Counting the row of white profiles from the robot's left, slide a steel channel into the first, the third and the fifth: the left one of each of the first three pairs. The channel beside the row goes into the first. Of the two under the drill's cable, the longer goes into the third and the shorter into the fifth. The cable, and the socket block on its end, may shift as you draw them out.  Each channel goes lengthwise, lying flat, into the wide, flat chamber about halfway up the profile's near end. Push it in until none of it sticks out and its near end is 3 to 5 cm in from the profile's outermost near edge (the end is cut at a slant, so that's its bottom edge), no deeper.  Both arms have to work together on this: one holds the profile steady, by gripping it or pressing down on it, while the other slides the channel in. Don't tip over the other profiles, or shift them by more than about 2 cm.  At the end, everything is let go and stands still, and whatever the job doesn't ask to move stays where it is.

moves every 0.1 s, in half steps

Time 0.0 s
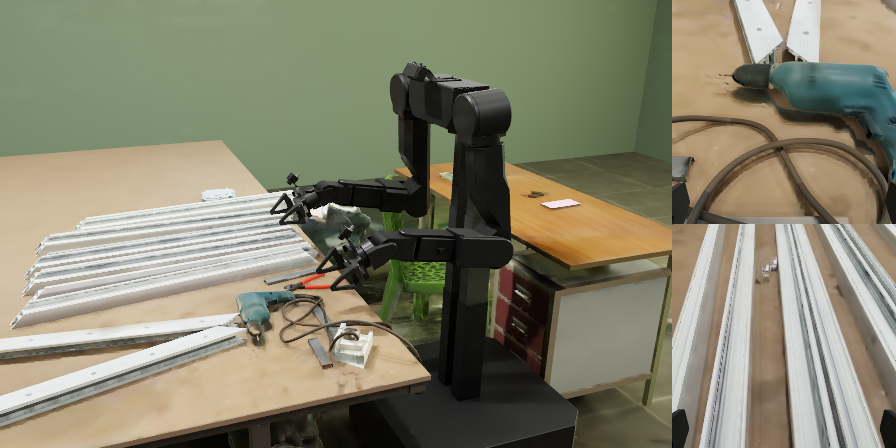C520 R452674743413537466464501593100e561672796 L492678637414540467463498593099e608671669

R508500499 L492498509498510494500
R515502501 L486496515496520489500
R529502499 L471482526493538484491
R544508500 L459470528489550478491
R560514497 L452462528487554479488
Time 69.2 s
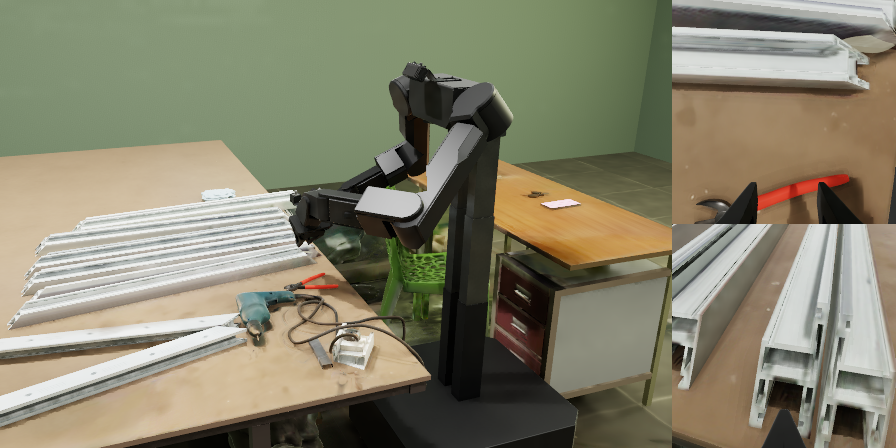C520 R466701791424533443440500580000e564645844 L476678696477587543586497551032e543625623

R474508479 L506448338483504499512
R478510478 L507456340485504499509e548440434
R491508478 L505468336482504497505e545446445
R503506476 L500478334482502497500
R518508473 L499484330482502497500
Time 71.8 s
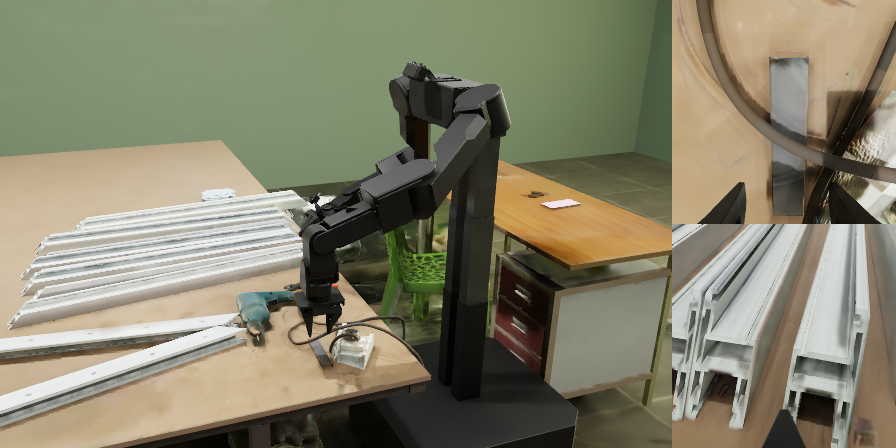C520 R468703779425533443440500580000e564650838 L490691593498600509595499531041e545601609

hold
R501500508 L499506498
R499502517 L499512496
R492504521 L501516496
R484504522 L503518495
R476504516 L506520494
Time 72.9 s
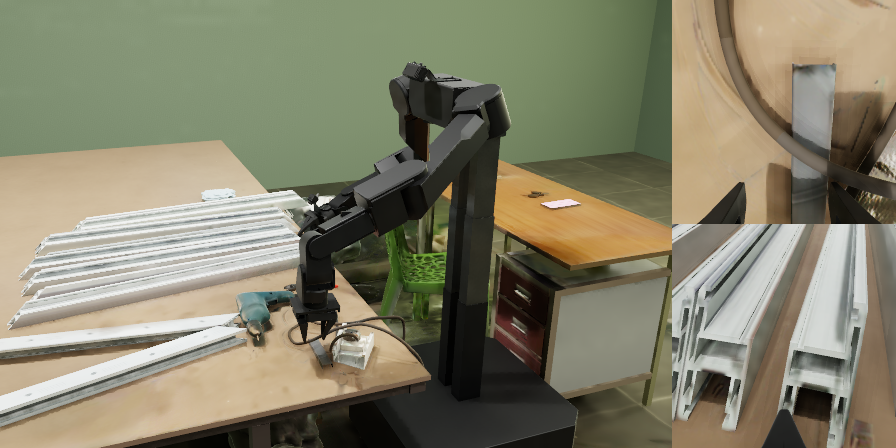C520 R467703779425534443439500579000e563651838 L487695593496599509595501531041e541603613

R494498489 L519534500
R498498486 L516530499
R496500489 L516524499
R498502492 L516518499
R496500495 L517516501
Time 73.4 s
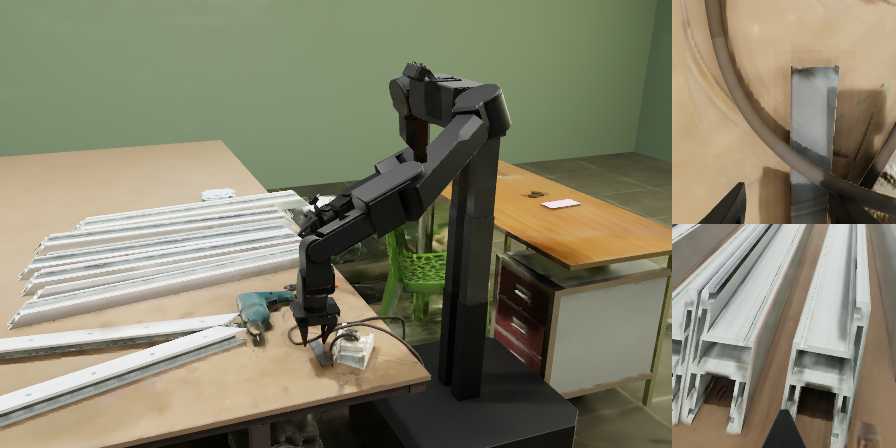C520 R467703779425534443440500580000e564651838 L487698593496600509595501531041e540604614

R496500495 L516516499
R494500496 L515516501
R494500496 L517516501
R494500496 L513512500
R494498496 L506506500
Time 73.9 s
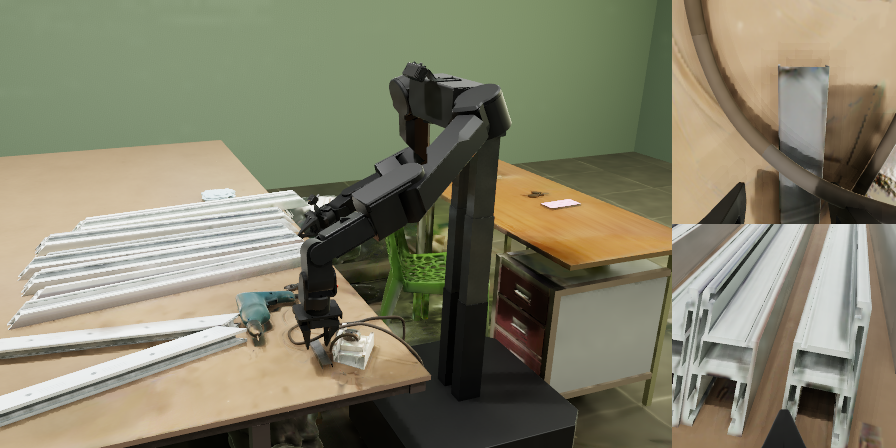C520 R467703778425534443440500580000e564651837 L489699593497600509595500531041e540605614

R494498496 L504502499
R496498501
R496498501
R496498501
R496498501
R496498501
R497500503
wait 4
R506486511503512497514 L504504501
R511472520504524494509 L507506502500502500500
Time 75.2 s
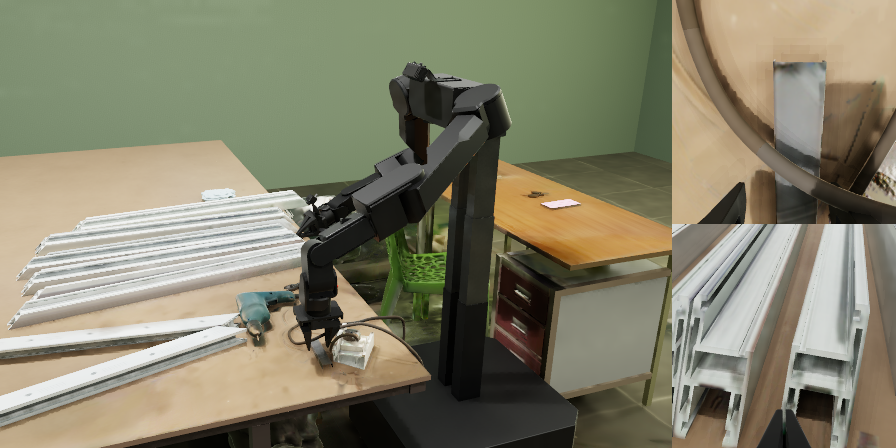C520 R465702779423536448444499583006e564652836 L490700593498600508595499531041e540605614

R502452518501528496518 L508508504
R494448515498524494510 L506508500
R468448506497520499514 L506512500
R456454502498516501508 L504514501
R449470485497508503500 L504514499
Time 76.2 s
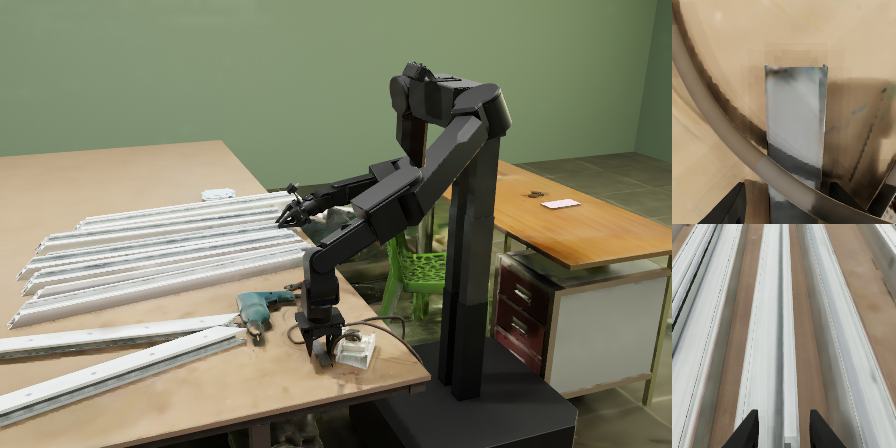C520 R450693779415540464461500592026e559658829 L490704593497600509595500531041e539608616

R506502498 L505508503
R506502498 L505508503
R506502498 L505508503
R506502498 L505508503
R504500499 L505506503
L503506503
L501504502
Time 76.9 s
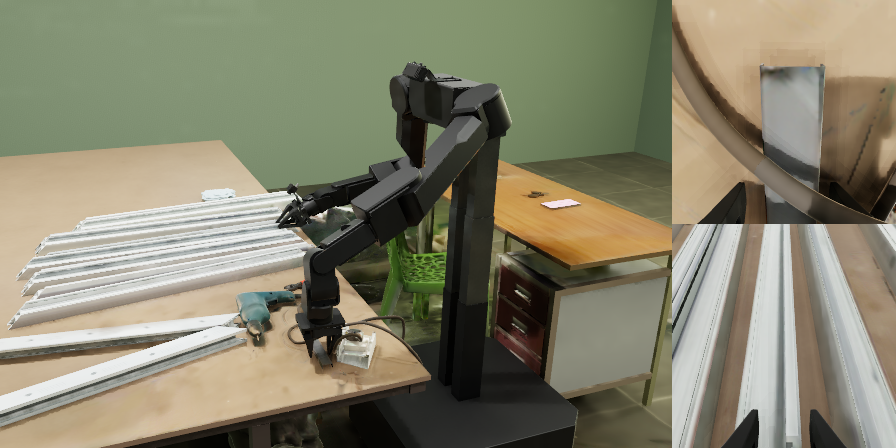C520 R450694778416540464461500592026e559658829 L490705593497600509595500530041e539608616

hold
hold
L501502504
L501502504
L501502502
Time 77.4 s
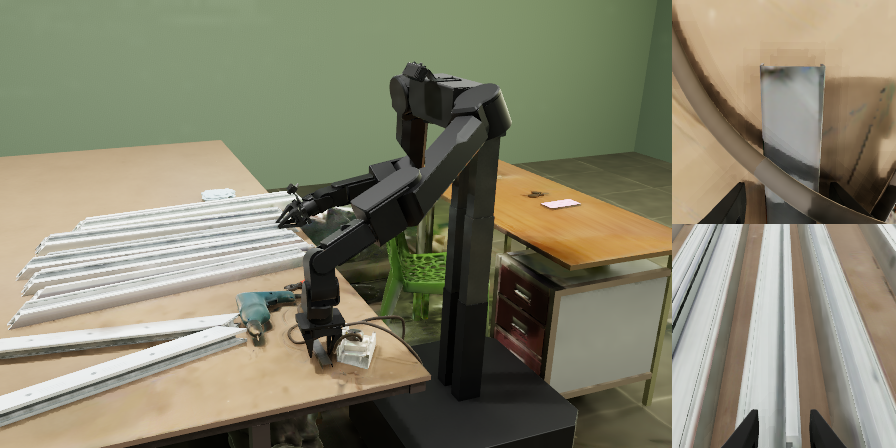C520 R450694778416540464461500592026e559658829 L490705593497600509595500530041e539608616

hold
L501502504
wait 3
R500502500500500500474 L501502502500500500460
R500502500500500500474 L501502502500500500460
R500500500500500500488 L503502503502500499473
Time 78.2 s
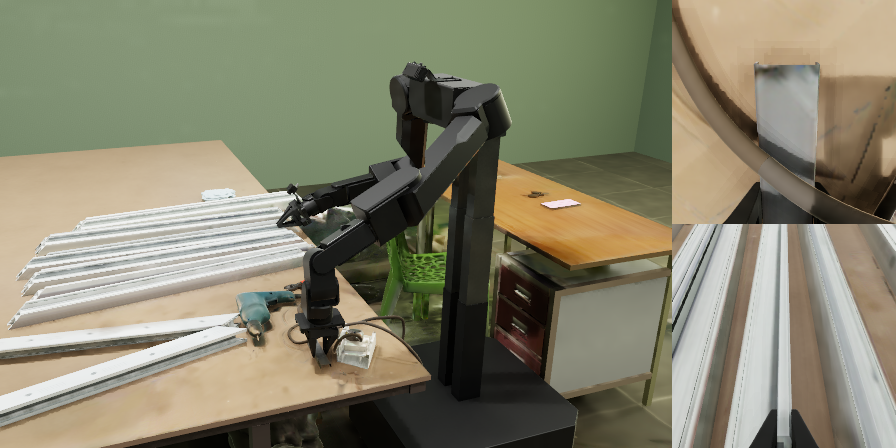C520 R450694778416540464461500592007e559658829 L490705593497600508595500530025e539608616

R500500500500500500494 L501498502502500499476
R500500500500500500494 L501498502500500500476
R500500500500500500494 L499500503500500500476
hold
hold
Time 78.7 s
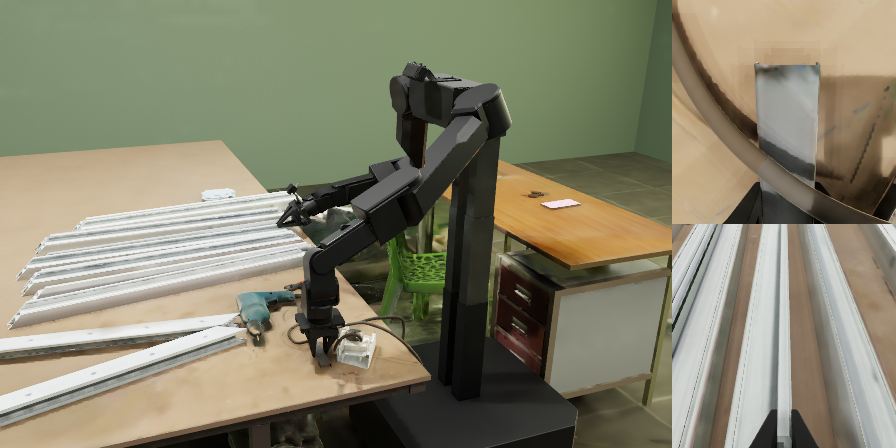C520 R450694778416540464461500592007e559658829 L490705593497600508595500530025e539608616

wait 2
R512502504
R525502506
R537506511
R542506512
R527506510
R513506508
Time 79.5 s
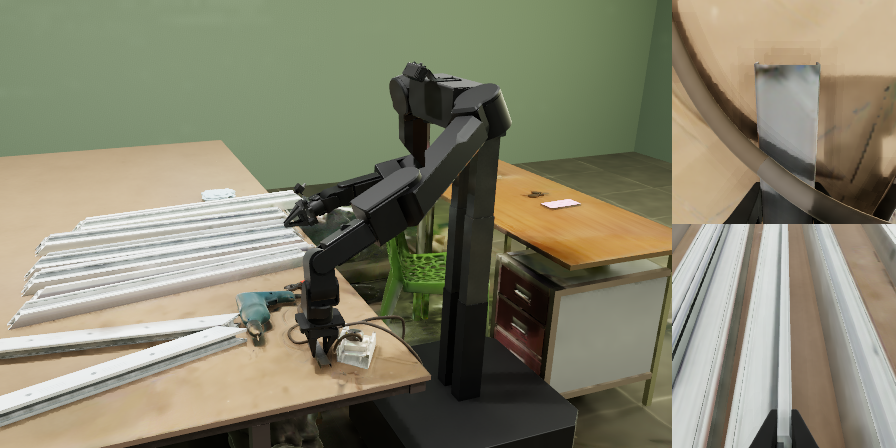C520 R455694779416540464461500592007e564657830 L490705593497600508595500530025e539608616

R504504505
R504504505
R504504505
R504504505
R504504505
R504504505
R503502503
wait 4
R500502500500500500522 L498486492491500497490
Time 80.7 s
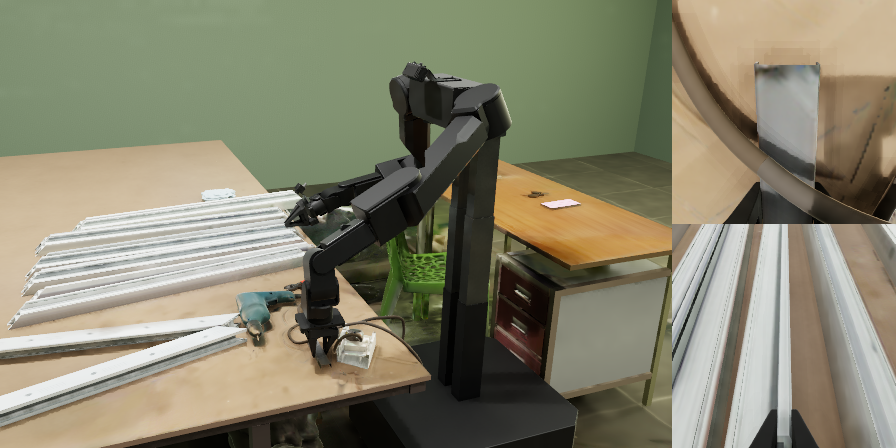C520 R456694779416540464461501592009e564657830 L490705593498600507595500531025e539608616

R501502502500500500522 L493474484481500494490
R500502500500500500517 L484462465470500493490
R496496499 L476454445462500493490
R503482501 L469440438468500498490
R513472506 L469430437472500499490
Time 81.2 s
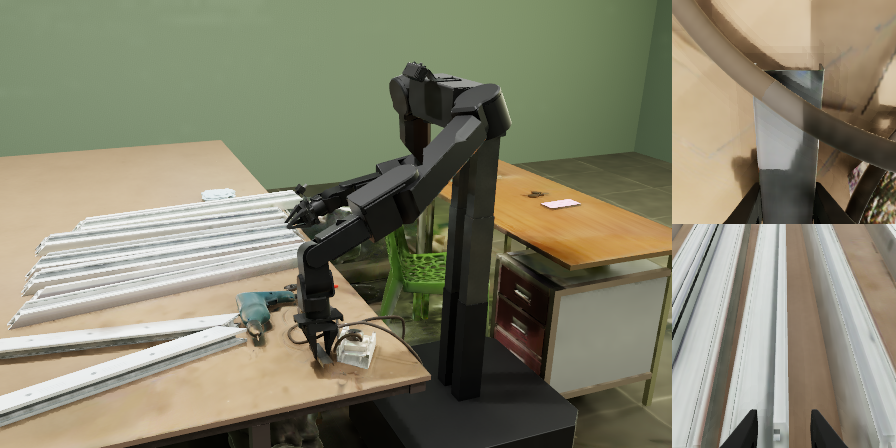C520 R457695780416541464461501592027e565657831 L492702585508598484595497530025e537607617

R523462505 L475402449490500503490
R525456500 L484382463505498509490
R524456482496486508500 L473380509520500517490
R525456467495474510500 L474392549532502519490
R530464457495464510500 L460432602524512515490
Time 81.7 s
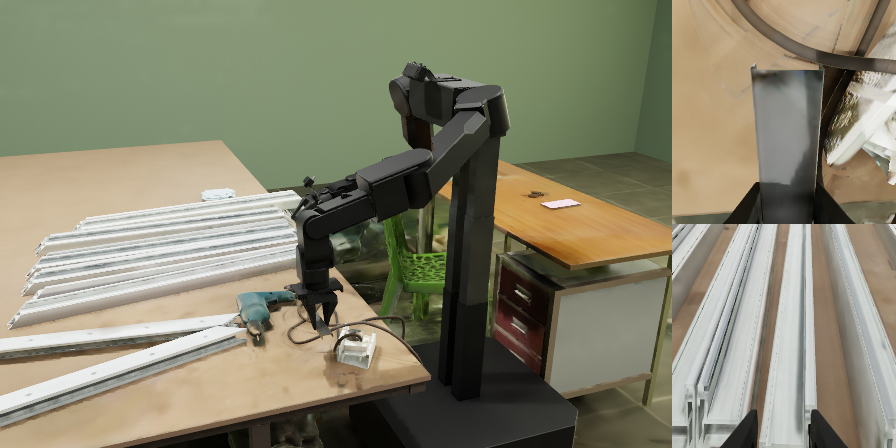C520 R464687778419537454452502587027e569652835 L491681587506600494595496531025e544596609

R535464440494456513500 L454456629513518513490
R538470431493454511500 L452474650514522512490
R538470431493454511500 L472490646513520506490
R529472427493454511500 L470486640511518507490
R520476426491454511500 L461482645509520510490
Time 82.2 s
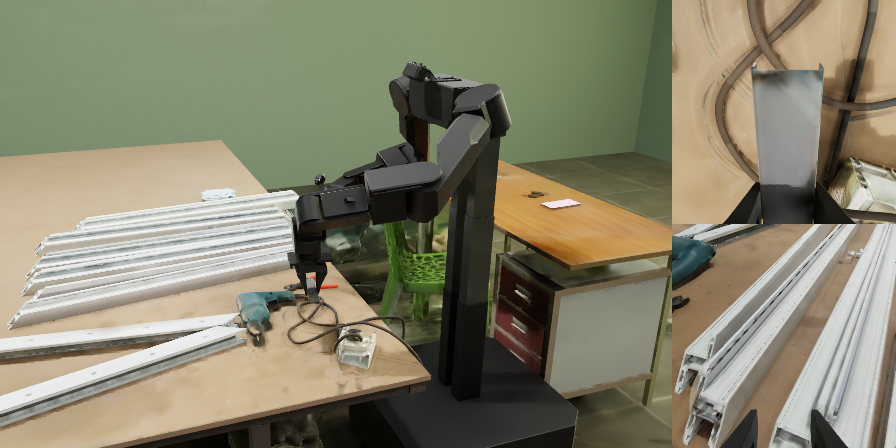C520 R475681761442526423421503561027e562647842 L484678622502600505598497517025e547603609

R502474411489456512506 L461484650509520508490e461496523
R492482406490458509506 L470488647506520506490e455492529
R489484401488458508507 L473486635497520505490
R482490405488460508505 L461472639501518508490
R479496416489466506506 L459474646498518507490
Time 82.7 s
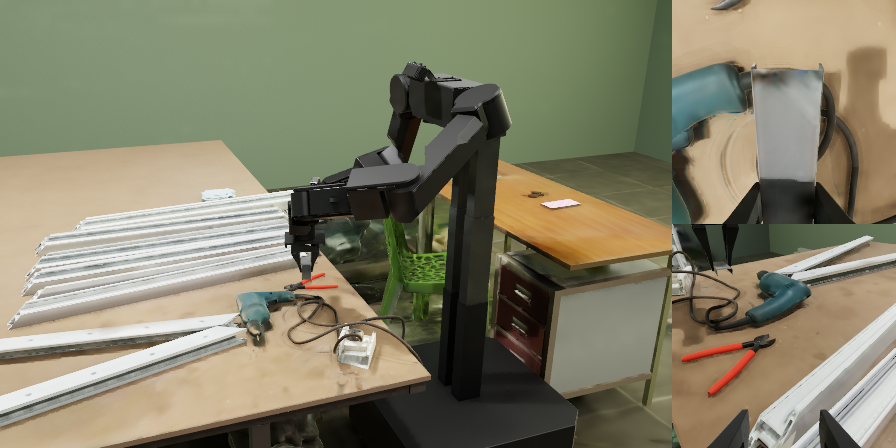C520 R476677738473512404404502527037e542650836 L480679658503600509600497505025e537606618

R481498424491470505500 L462478647500516506490
R488500439495476504500 L463478643500516506490
R486498450495482504500 L465478638498514507490
R490496463497486503500 L467480618498514507490
R489496472499490503500 L471480604501512504490
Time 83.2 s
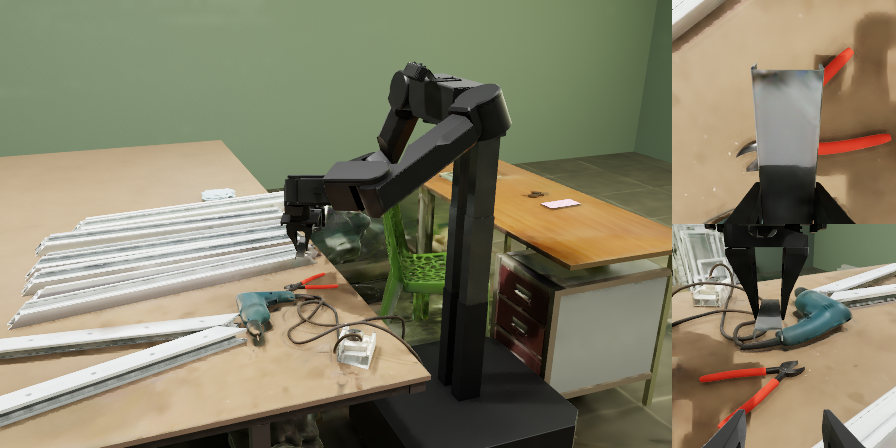C520 R475677726489507401401501511039e529653827 L476679690503600509600498493025e523609634

R491494484499494503500 L474484563499504504490
R491494490 L475486531497500505490
R496492493 L478486505
R496490493 L480488490496498506490
R496490493 L483484493
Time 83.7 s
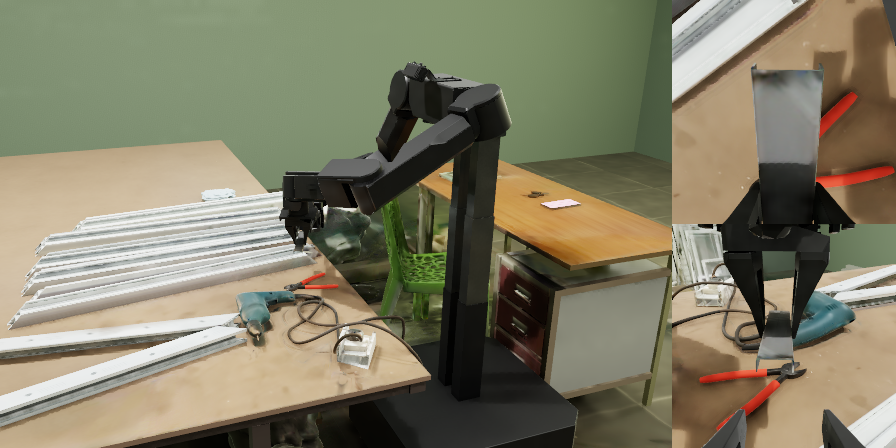C520 R474677725491507401400501509039e528653826 L474679700503599510600498491025e519610641

R496492495 L484484495
R497494497 L484484495
L484484495
L484484497
L489486497
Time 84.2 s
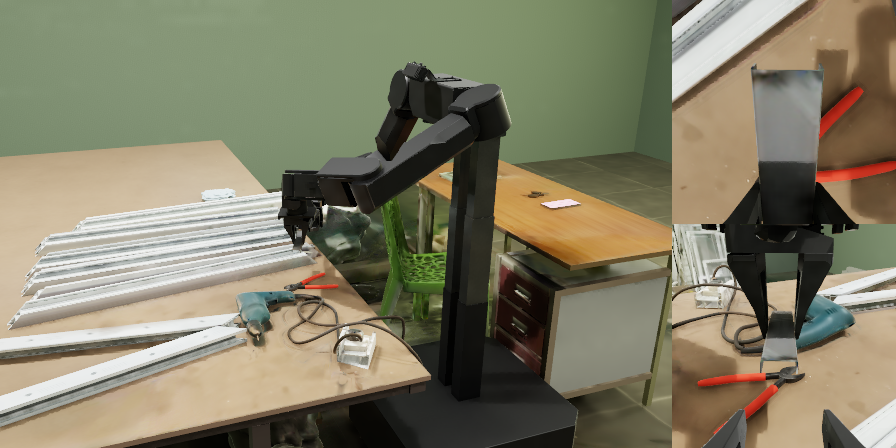C520 R474676724492507401400500508039e527653825 L473678699502600509600499491025e518609641

L494492500
L496496501
hold
hold
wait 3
R499498484506500500500
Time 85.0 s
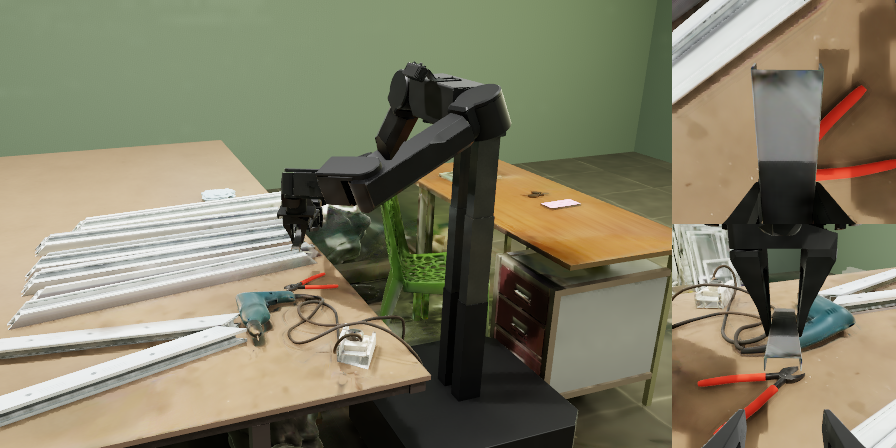C520 R474677724492509401400500508039e526653825 L472677699501600508600500491025e518608641

R499494465513500500500
R500482449508500499500
R502476442506498500500
R503486451
R500492456
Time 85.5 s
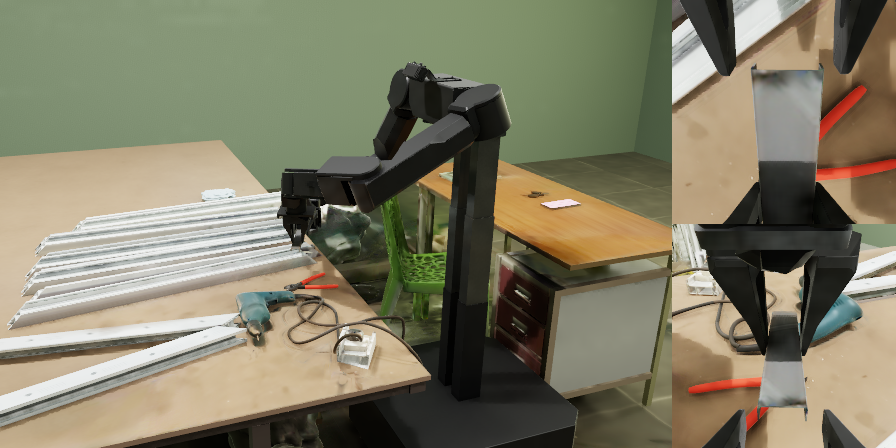C520 R473676714492517402400500508039e524655819 L472677699501600508600500491025e518608641

R501500466
R500502475
R497506490
R497508497
R497506499
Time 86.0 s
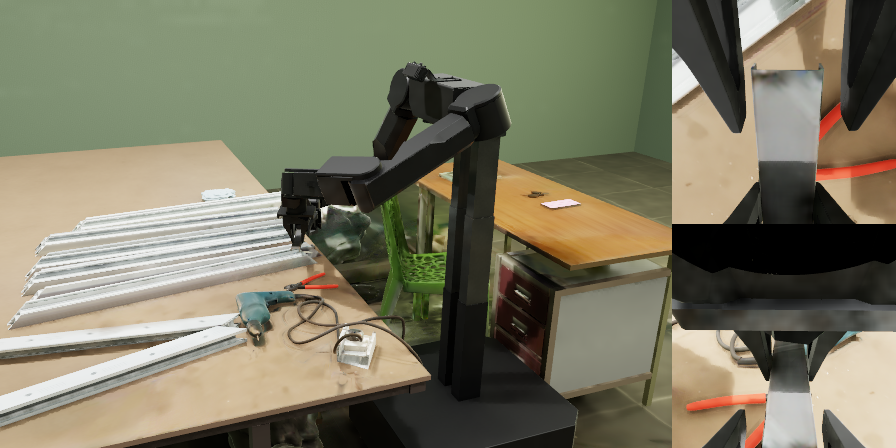C520 R474675710493516402400500507039e523657816 L472677699501600508600500491025e518608641

R497506499
R497504499
R499506498
R499502498
hold
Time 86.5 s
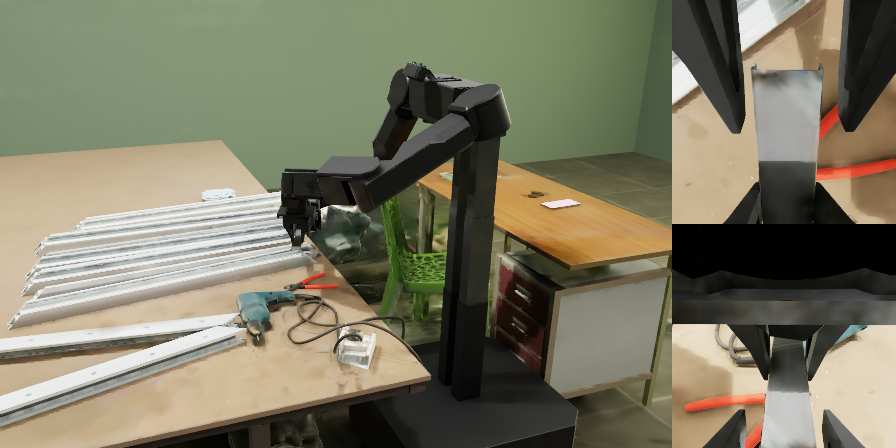C520 R473675710493516402400500508039e523657816 L472677699501600508600500491025e518608641

hold
hold
R500500500500502500461
R500500500500500500461
R504500501500500500476
R503500501500500500476
R503500501500500500476
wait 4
L500500500502500499521
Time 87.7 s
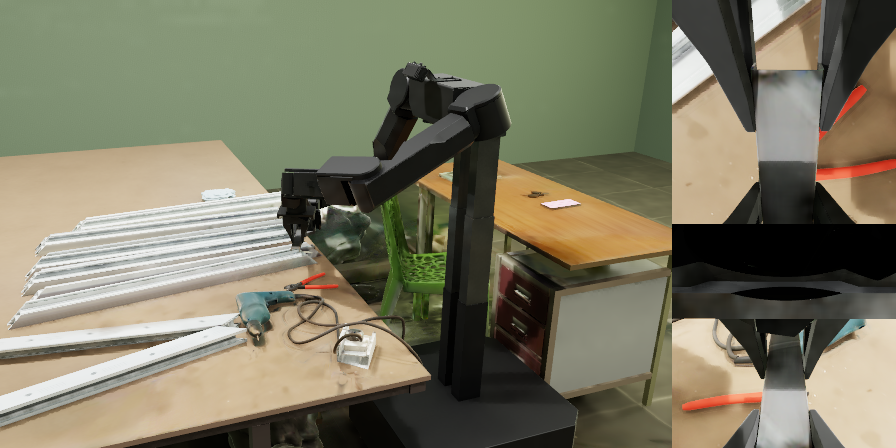C520 R473675710492517402400500508025e523657816 L472677699501600508600500491025e518608641

L500500500502500499521
L500500500500498500519
hold
hold
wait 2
R503498528 L502478499
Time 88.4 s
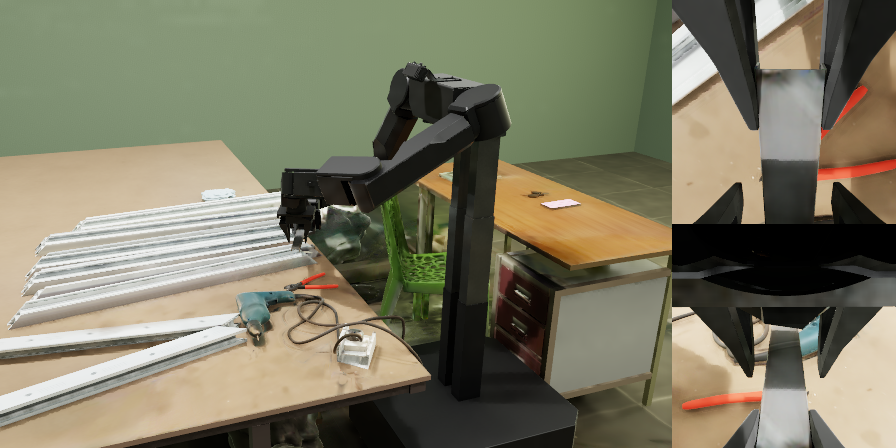C520 R473675710492517402400500508025e525657817 L472677700501600508600499491044e518608641

R507494559 L501454497
R517500591501518502490 L492442509503496501500
R527510603499536503490 L488448514506490500500e490452495
R561514598494548500490 L481476538516470499500e493480504
R567512596494556502490 L471496554520456498500
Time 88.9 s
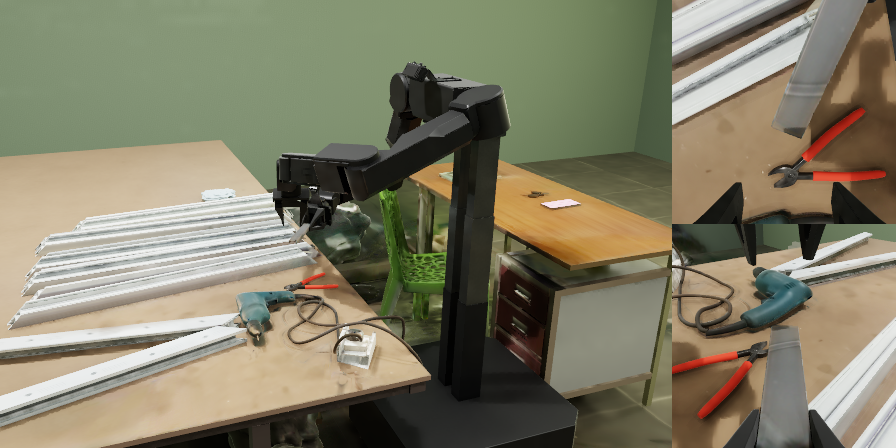C520 R477679732463516409407498537025e546655830 L467665705498599516600500509044e516602641

R568504593490558503490 L476512575532452494500
R565500590489558504490 L480522593535452493500
R558504593490560503490 L484526592533452491500
R557508597492562502490 L482522588533450491500
R555512596492562501490 L487518588533456498500
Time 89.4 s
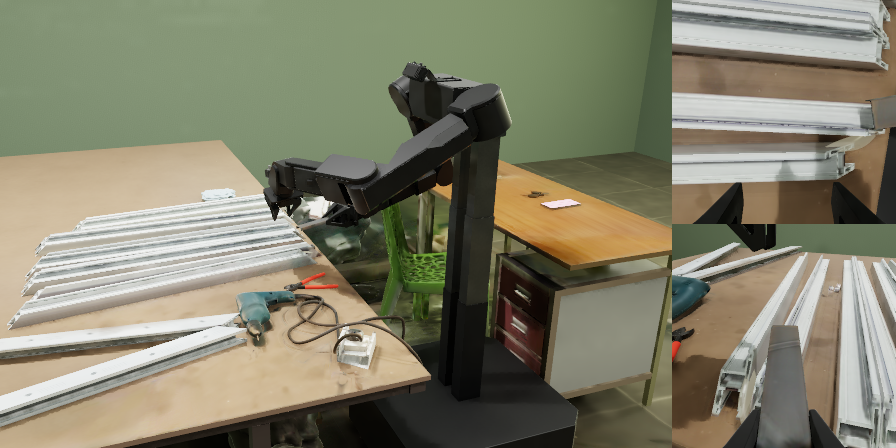C520 R490682757419508442441499581025e586652830 L458667725486591540585490552044e516613648

R553516596492560501490 L496518590530464503500
R550522601507536502490 L503518585514494525513
R548530608520514502490 L507514586500520546513
R542536621528502501490 L515514584495528550518
R540546622529502499490 L523522583495528548512
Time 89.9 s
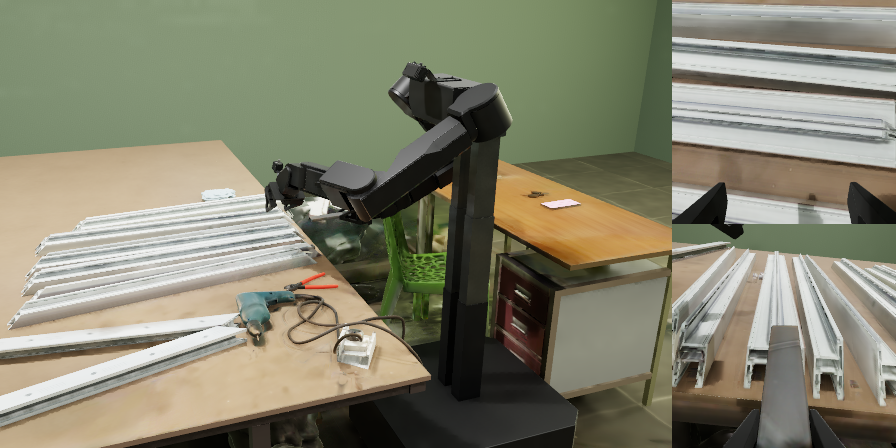C520 R501686782408507462461489591025e604643829 L453667743456576547584517551063e517621655

R525546595525500500490 L527526582494526546517
R507546572523502499490 L529528583492526547512
R484538541515502501490 L528526586493526549517e505536547
R471530522511500503490 L530526585495526548512e507538553
R471516509505500503490 L528532579497524543516
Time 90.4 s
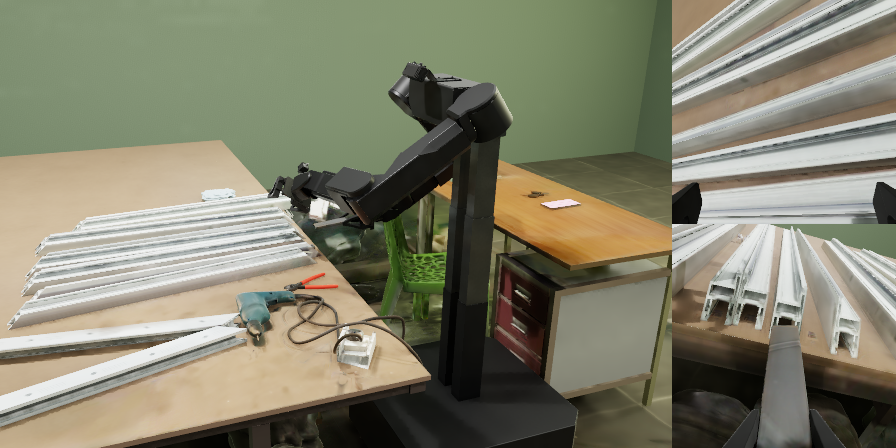C520 R502695794408513463461476589025e603640834 L455668762434550557573561531089e516626666

R478500503 L520538569492522545511
R492498502 L510552551493512530509
R494500502 L510570543496506512500
R494500502 L503574528
R494500502 L502578518
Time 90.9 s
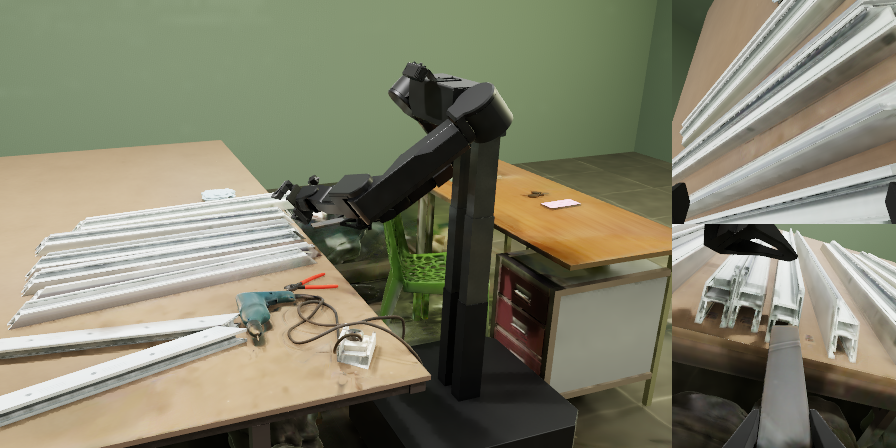C520 R501696794408512463461476589025e602641834 L455675774430536562560576524099e517630677

R494500502 L502572508
R494498502 L507566502e523536524
L511556494e523534512
L511550490502496493500
L508530493
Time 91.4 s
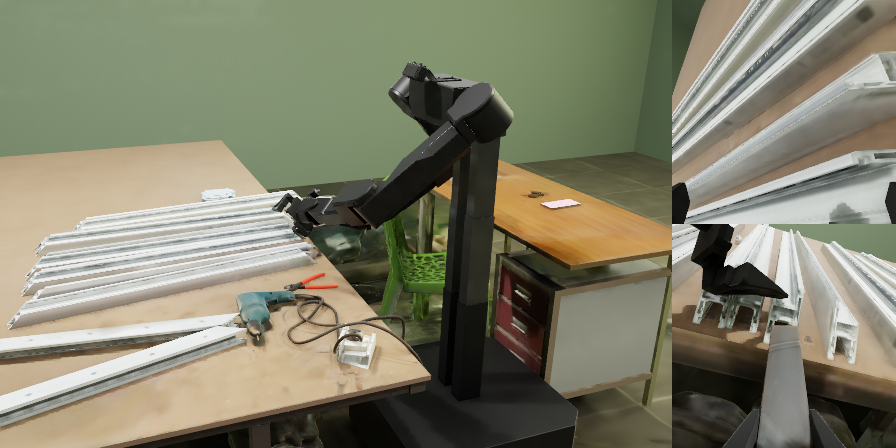C520 R500695794408512463461475589025e601641834 L455686774430536562560576523099e520636682

L506522494
L507522496
L507522496
L507522496
L506520494
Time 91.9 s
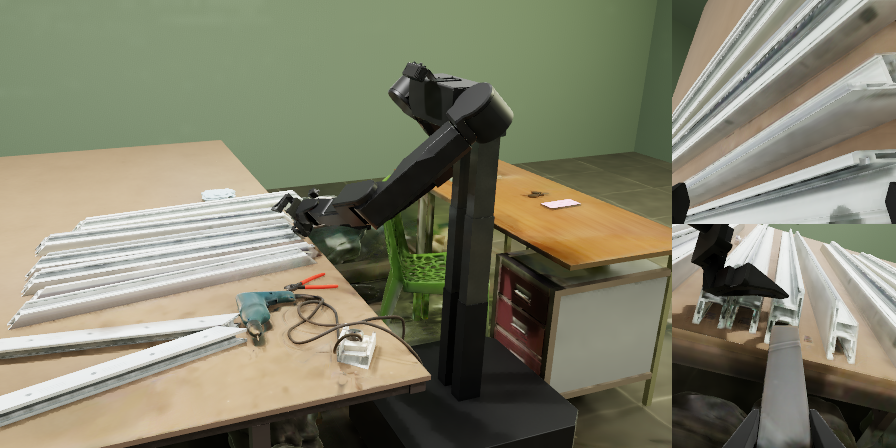C520 R500695794408512463461475589025e600641834 L455686774430535562560576525099e520636682

L506518494
L506518494
L508516498
L506516498
L507516496
L506518494
L507516496
L508516498
L508516498
L508516498
R474502492 L508516498
R447504486 L507516496
R436498477503498503490 L507516496
R445498474506498504490 L508516498
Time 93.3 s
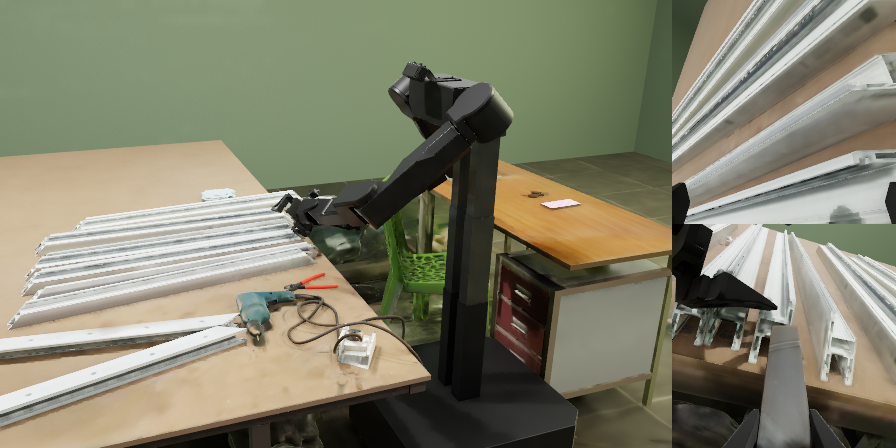C520 R490695792407511464463474589025e595646833 L455686774430535562560576525099e520636682

R471506476507498502490 L508516498
R481508481507498502490 L508516498
R491508484 L507516496
R493508485 L507516496
R500508487497498499490 L508516498
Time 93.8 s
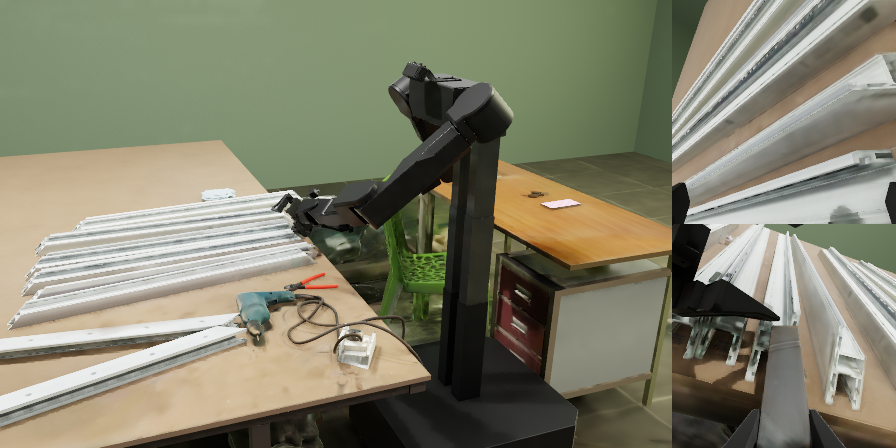C520 R485696790407511464463470588025e591649832 L455686774430535562560576525099e520636682

R506508485497498497490 L508516498
R506508485494500496490 L508516498
R507508483490500495490 L508516498
R507510483485498494490 L508516498
R508512485482498491490 L508516498
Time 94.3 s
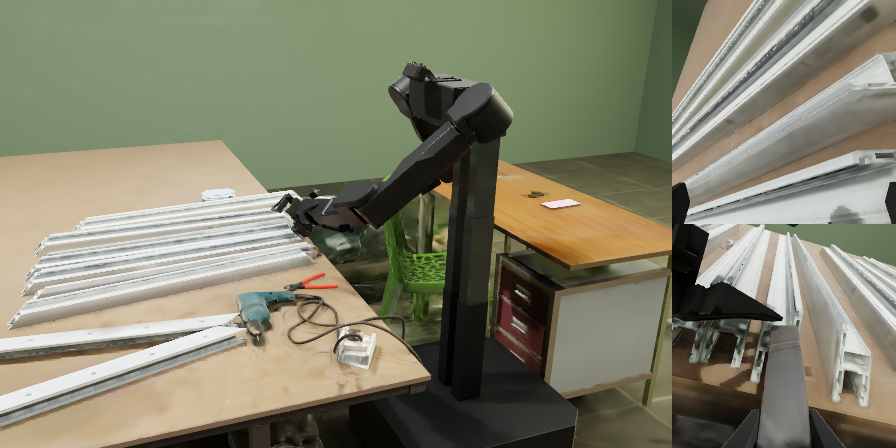C520 R485696789408511463462478590025e590649832 L455686774430535562560576525099e520636682

R505512490478500490490 L508516498
R504512492475500489490 L508516499
R503512497475502489490 L508516498
R503508497476502491490 L508516498
R495504497485500494490 L508516498
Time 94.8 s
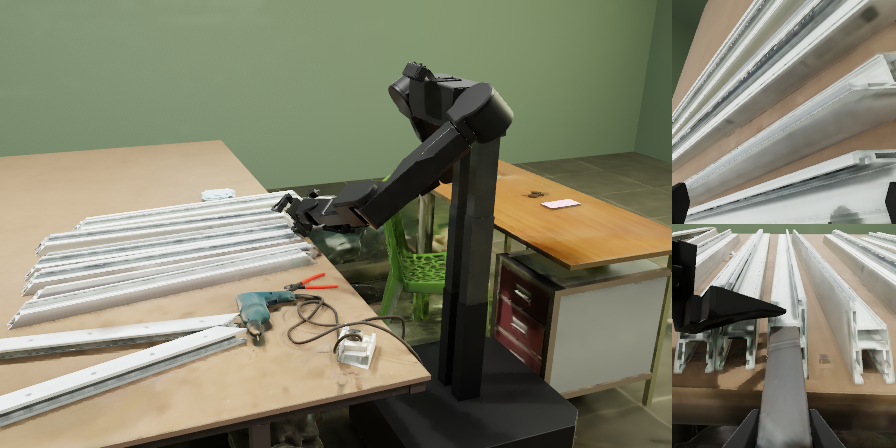C520 R486698788408511462462500592025e590650832 L455686774430535562560576525099e520636682

R490502495 L508516498
R492502494 L508516498
R492502494 L508516499
R492502494501500502490 L508516499
R487500492 L508516498
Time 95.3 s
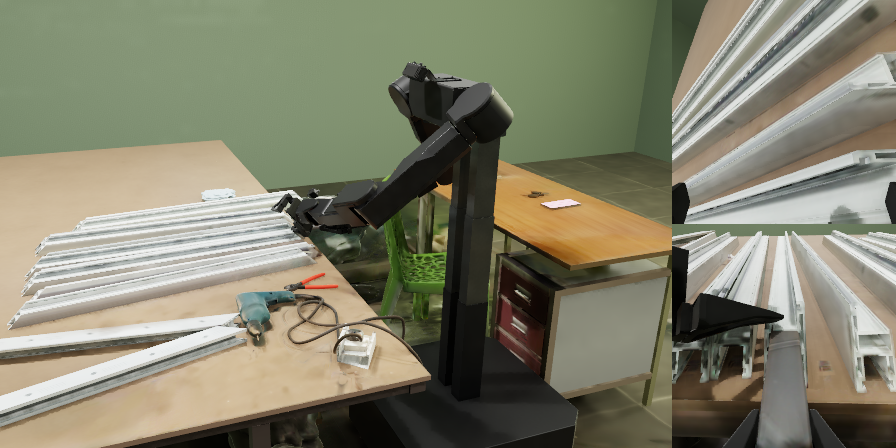C520 R483698787408510462462502592025e588651831 L455686774430535562560576525099e520636682

R491502492501498502490 L507516496
R496500495 L508516498
L508516498
L508516498
L508516498
L508516498
L508516498
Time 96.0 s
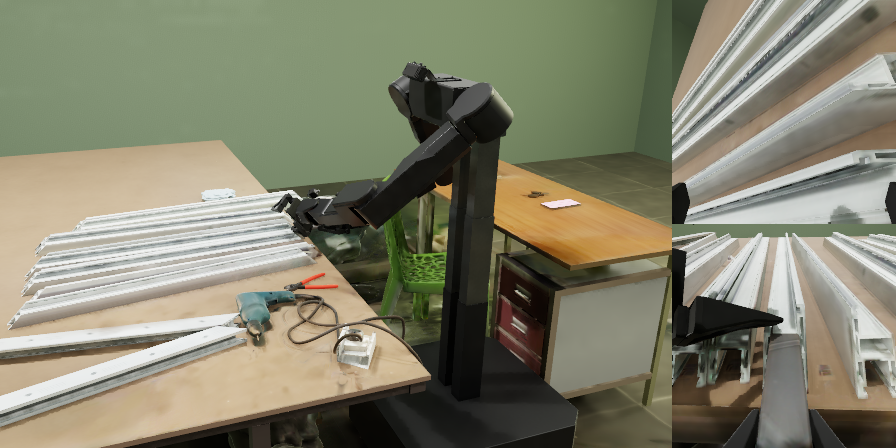C520 R482698787408510461461502592025e586652830 L454686774430535562560576525099e521636683

L508516498
L508514498
L508516498
L508516498
L508516498
L508514498
L508516498
R485500492 L509522495
R470500485499500503490 L510528492
R448498475 L510528492
R438500470499500503490 L510528492
